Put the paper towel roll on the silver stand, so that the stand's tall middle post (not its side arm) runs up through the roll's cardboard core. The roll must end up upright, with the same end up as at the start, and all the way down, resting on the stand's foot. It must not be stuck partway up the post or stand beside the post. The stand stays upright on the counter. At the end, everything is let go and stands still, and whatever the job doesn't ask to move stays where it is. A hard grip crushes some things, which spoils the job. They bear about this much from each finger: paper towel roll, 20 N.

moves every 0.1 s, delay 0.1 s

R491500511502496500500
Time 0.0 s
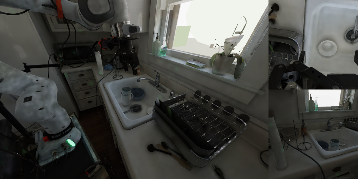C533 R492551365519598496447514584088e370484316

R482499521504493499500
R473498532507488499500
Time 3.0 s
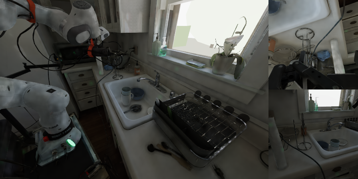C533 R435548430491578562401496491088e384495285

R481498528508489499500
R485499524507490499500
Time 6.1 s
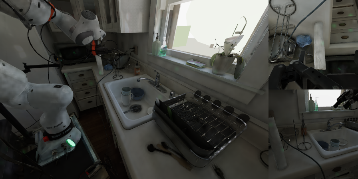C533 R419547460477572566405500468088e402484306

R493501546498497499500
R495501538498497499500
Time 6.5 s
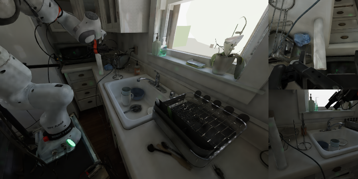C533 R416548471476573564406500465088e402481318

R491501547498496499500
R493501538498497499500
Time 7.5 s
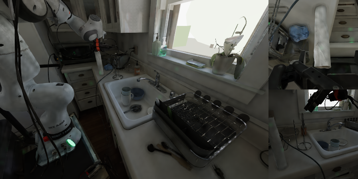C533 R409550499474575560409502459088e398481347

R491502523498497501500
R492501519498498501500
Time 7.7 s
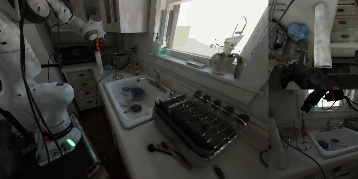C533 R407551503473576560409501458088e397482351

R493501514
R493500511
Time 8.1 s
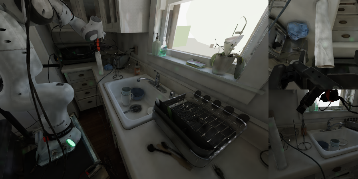C533 R406552507473576559410502457088e395483356

R493500508498498501500
R493500508498498501500
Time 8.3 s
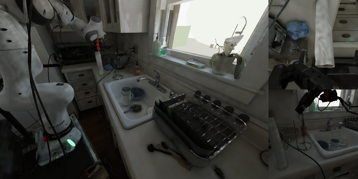C533 R405552509473576559410502457088e395483358

R494499505
R495499503
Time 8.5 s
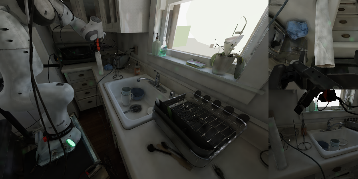C533 R404552510473576559410502456088e395484359

R496498500
R497498499
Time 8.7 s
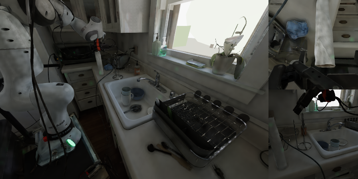C533 R404552511473576559410503456088e394484360

R497498498
R497498498498500502500
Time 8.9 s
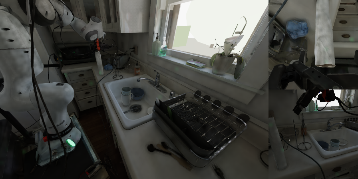C533 R404552511473576559410502456088e394484360

R498498498
hold
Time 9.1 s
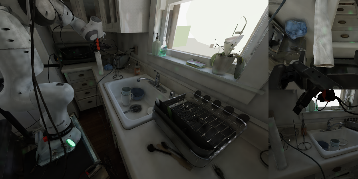C533 R403552511472577558411502455088e394484360

hold
hold
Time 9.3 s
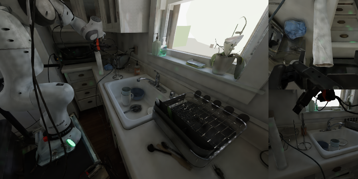C533 R403552511472577558411501455088e394484360

hold
hold
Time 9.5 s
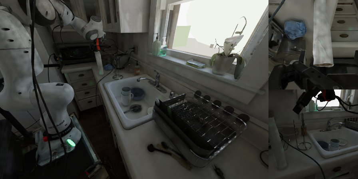C533 R403552511472577557410500455088e395484360

hold
hold
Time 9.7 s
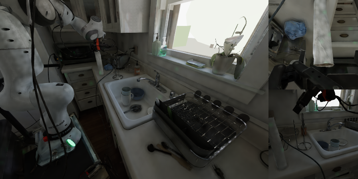C533 R403552511472577557410500456088e395484360

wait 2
R495505510500499500500
R489510521
R483515534500497500500
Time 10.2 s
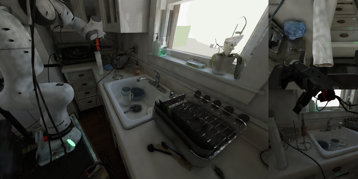C533 R403552511471577557410500456088e394484360

R480519543
R481519545500497501500
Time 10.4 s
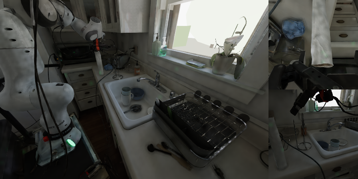C533 R400554514471577557411500454088e393486364

R482519546
R484516544
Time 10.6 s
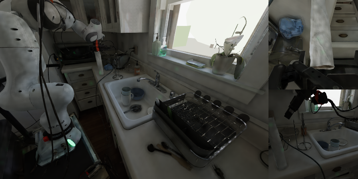C533 R397557520470577556412499453088e392488369

R486513541
R487510536
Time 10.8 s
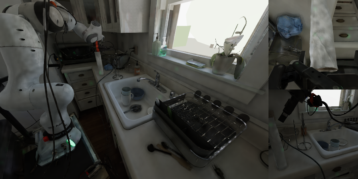C533 R394559525470578555412499453088e391491375

R489508531
R490506526
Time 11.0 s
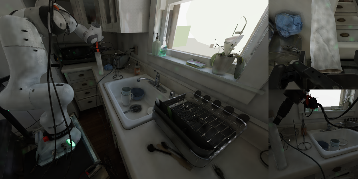C533 R393561529470578555412500452088e390494379

R493503519
R496500513501499501488
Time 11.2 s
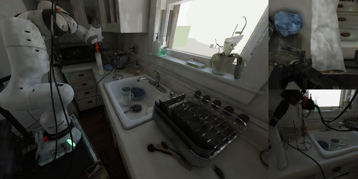C533 R391562532470578555412500452088e390496381

R498499509501499501488
R498498506501500501490
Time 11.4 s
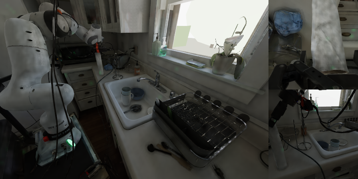C533 R391563534470578555412500452081e390497382

R498498505
R497499504
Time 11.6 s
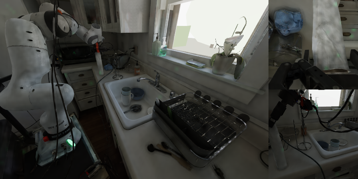C533 R391563534470578555412500452076e390497383

R498500504
R498500503
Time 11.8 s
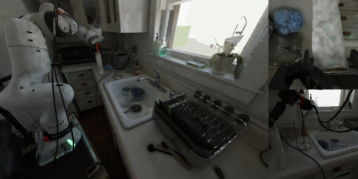C533 R391562535469577556412499452076e390497383

hold
hold
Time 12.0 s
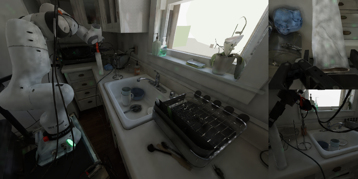C533 R391562535469577556412499453076e390498383

hold
R500500499501499500489
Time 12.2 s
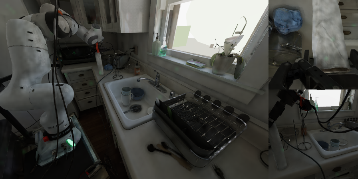C533 R390562535469577556412499453076e390498384

R500500499501499500489
R500500499501499500491
